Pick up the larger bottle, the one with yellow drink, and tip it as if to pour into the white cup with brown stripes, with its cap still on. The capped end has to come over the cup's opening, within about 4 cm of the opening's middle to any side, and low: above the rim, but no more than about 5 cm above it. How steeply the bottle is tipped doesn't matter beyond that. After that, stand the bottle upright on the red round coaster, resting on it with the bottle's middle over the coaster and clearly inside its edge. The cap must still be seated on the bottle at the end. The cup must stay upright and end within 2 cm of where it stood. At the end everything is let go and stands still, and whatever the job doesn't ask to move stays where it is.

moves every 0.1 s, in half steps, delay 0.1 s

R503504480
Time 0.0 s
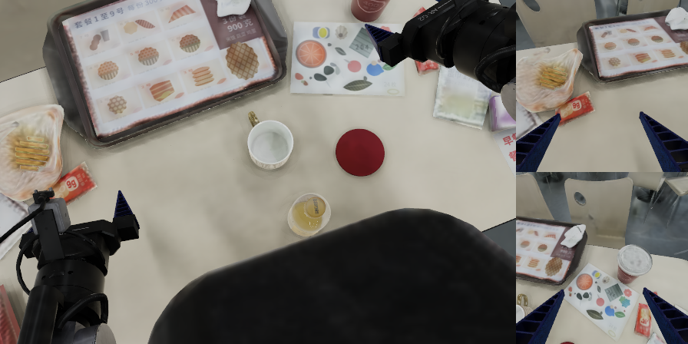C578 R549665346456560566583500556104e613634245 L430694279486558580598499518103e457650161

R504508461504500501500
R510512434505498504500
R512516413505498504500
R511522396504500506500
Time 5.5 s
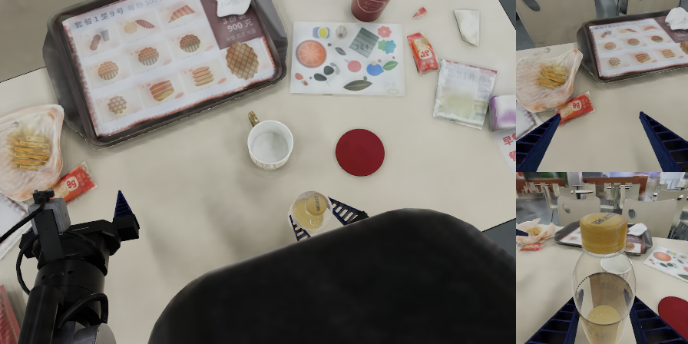C578 R517691276439526575578500563054e601628190 L430694279486558580598499518103e457650161

hold
R495498503494500504490
R490496505489500509490
R486492510482502515490
R483490513477504520490
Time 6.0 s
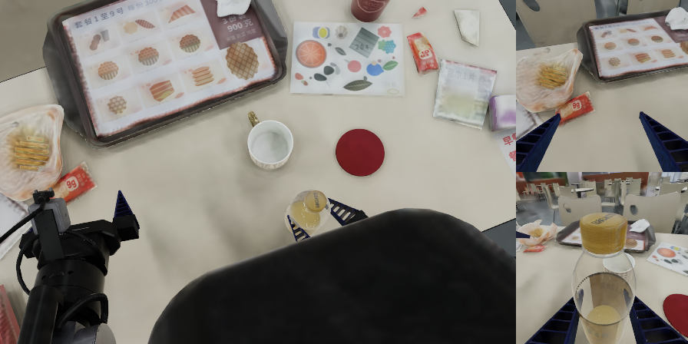C578 R515691276438529573577510562054e600628190 L430694279486558580598499518103e457650161

R477490518471506524490
R472490520467506529490
R470488521465506530490
R469490523465506530490
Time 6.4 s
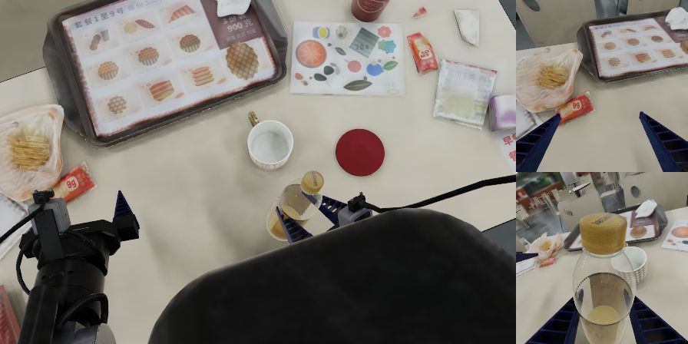C578 R510690278435533568575536555054e597631190 L430694279486558580598499518103e457650161

R468490525466506531490
R466492525465506528490
R466492527465506528490
R465492528465506528490e477538530
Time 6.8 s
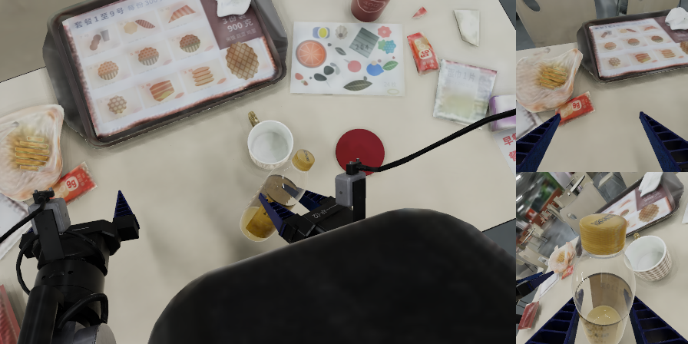C578 R502689283429536560564569534054e589638191 L430694279486558580598499518103e457650161

R466498525465506528490e492538542
R465500522467504529490
R468504521465504530490
R470504521463504528490
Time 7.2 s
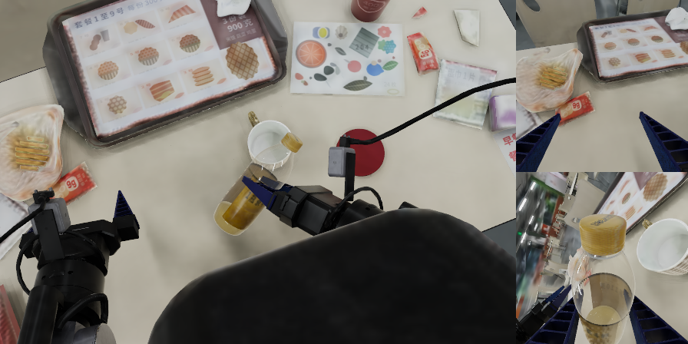C578 R495689287423535553547588510054e586645199 L430694279486558580598499518103e457650161

R472506520463506528490e513524557
R472506520465506530490e525520563
R473512510465502528490
R475512511463504528490
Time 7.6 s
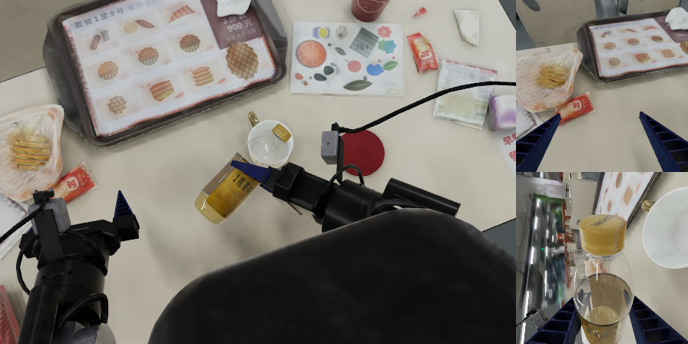C578 R489690291417531547526595483054e587649209 L430694279486558580598499518103e457650161

R484514509466504525490
R489510509472504522490e509508537
R494510506480502516490e515504532
R494512500486500510490
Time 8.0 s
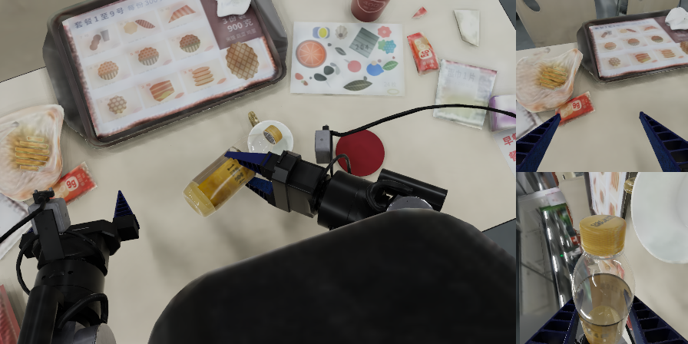C578 R487692292414527544511593464054e586652214 L430694279486558580598499518103e457650161

R494506498492500504490
hold
hold
hold
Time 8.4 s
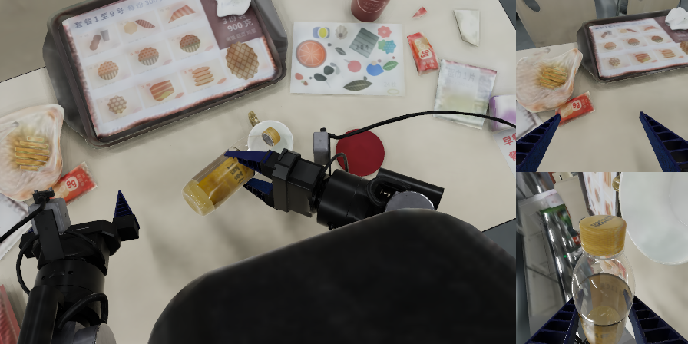C578 R486693293413527542508591460054e587652216 L430694279486558580598499518103e457650161

hold
hold
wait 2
R504496501506500496490
R508492503511498491490
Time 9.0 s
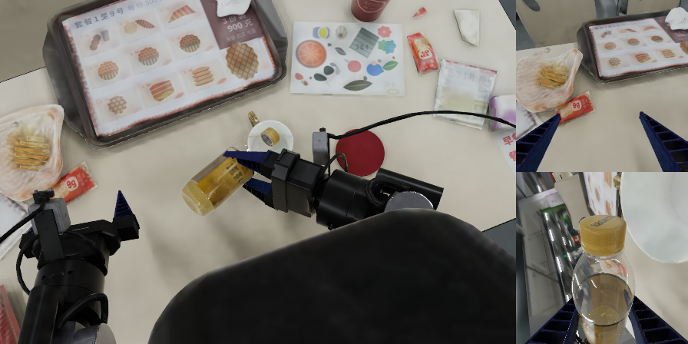C578 R486693293414527543510592462054e588652216 L430694279486558580598499518103e457650161

R518486502519498487490
R526482504523498482490
R540480507529496476490e546476501
R551474511534494473490e547472497
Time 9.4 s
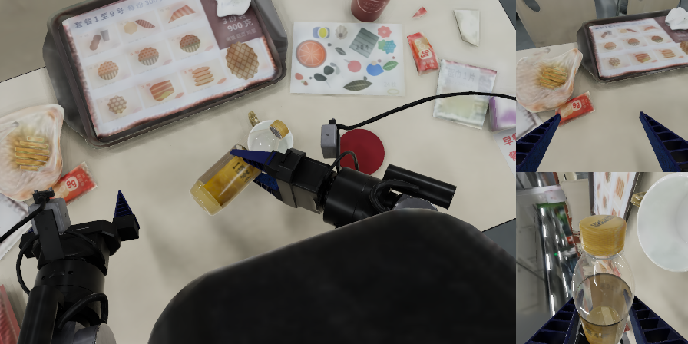C578 R492689294417531546523595478054e593649215 L430694279486558580598499518103e457650161

R561476512537496472490
R570478517537496472490
R576482519537496470490
R577484522537498470490
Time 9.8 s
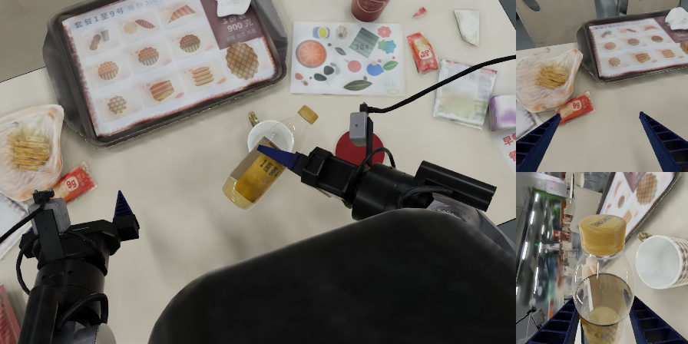C578 R505685297422534552543590506054e603642214 L430694279486558580598499518103e457650161

R576490519535496472490
R578492520535496470490
R576496519537496470490
R573500516537496472490
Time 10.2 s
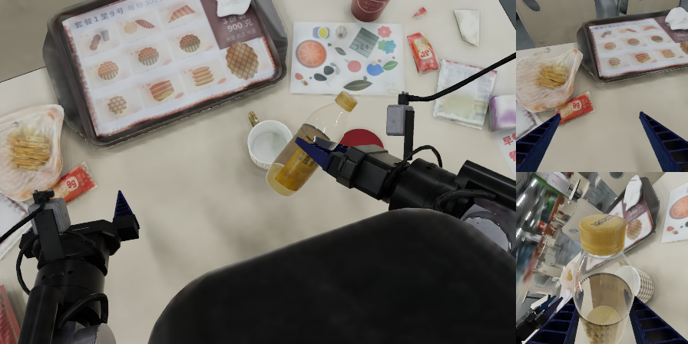C578 R521682302427535559560573531054e613631215 L430694279486558580598499518103e457650161

R566508511533496471490
R562514510534496469490e551432555
R554516510535496472490
R548518508535494472490
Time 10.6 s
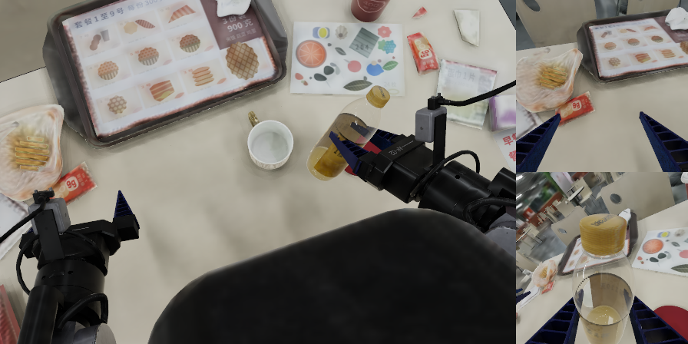C578 R534683305433532567572548550054e623620222 L430694279486558580598499518103e457650161

R542520508535496470490
R538524506535496470490
R532526504535498472490
R528528505535498472490
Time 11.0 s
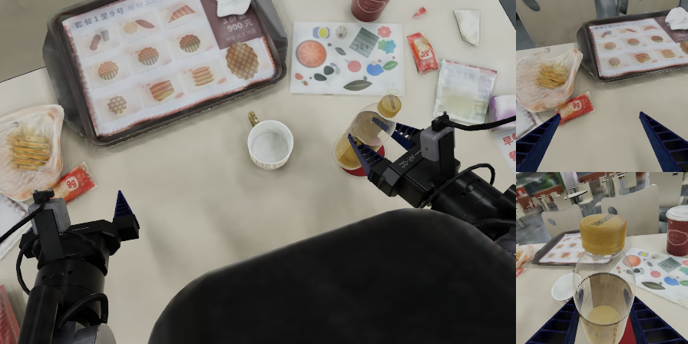C578 R540686307436528572577519561054e623619223 L430694279486558580598499518103e457650161

R520536504523498482490
R518548504510500489490
R509540503504500495490
R504528501
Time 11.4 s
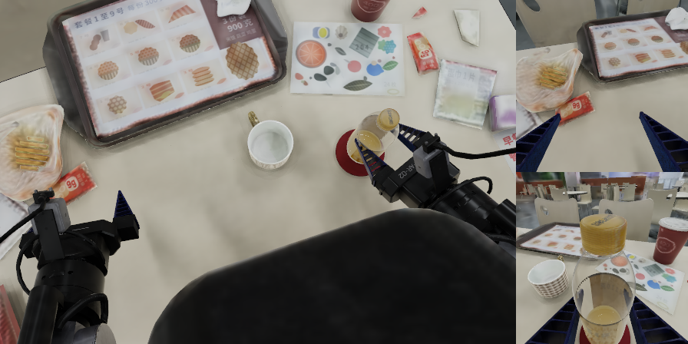C578 R544695307439525575577501563054e621624223 L430694279486558580598499518103e457650161

R502514501
R502506501
hold
hold
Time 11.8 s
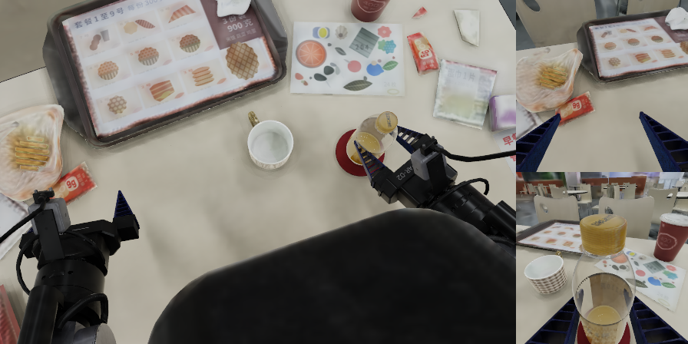C578 R544696308438525575577501563054e620625224 L430694279486558580598499518103e457650161

R500502500500502500540
R500502500500502500540
R503502499500500500538
R504502499501500498519
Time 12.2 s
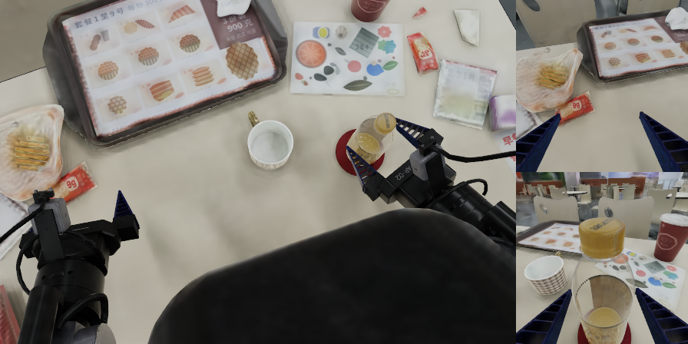C578 R544696308439524575578501563096e620626224 L430694279486558580598499518103e457650161

R503502499501500498507
hold
hold
hold
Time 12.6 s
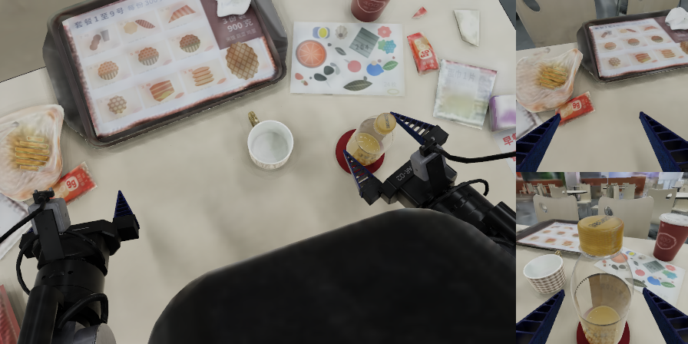C578 R544697307439525575578500563103e621624223 L430694279486558580598499518103e457650161

R514490484
R528482465
R541464448
R547444440
R537444451
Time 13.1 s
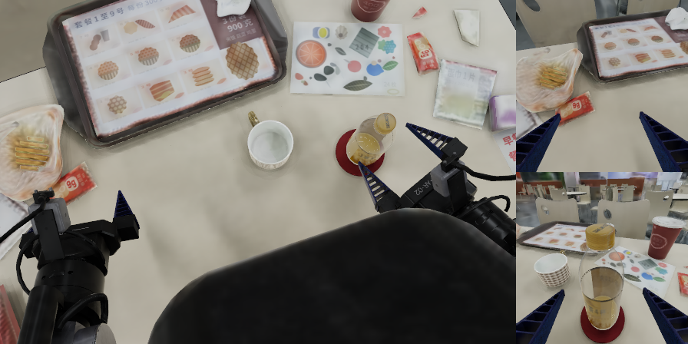C578 R552689298439524576578500563103e625615221 L430694279486558580598499518103e457650161

R524452466
R511472485
R504494495
hold
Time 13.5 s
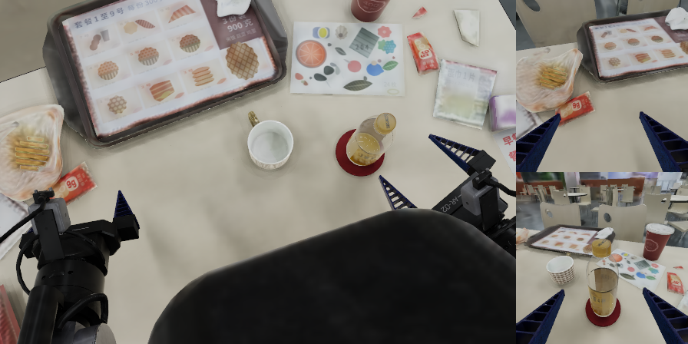C578 R555683294439525575578500563103e628606219 L430694279486558580598499518103e457650161

hold
hold
hold
hold
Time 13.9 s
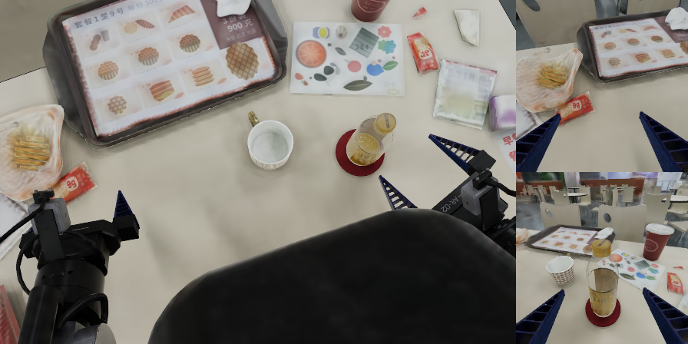C578 R555683294439525575578500563103e628605219 L430694279486558580598499518103e457650161

hold
hold
hold
hold
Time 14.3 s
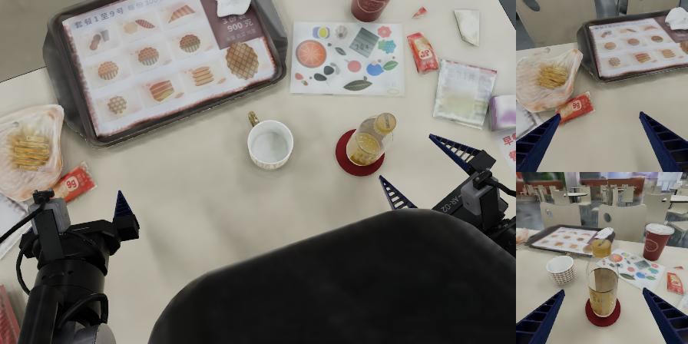C578 R555683294439525575578500563103e628605219 L430694279486558580598499518103e457650161

hold
hold
hold
hold
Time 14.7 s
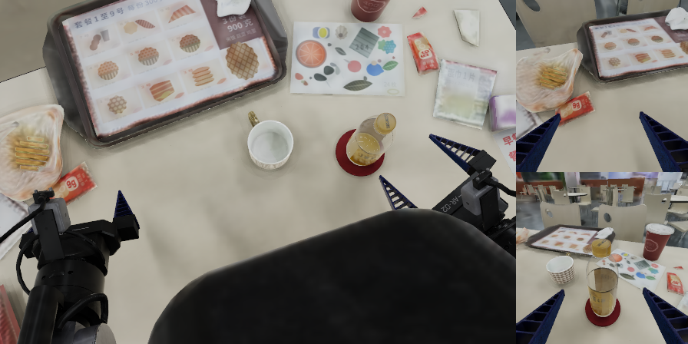C578 R556683294439525575578500563103e628605219 L430694279486558580598499518103e457650161

done
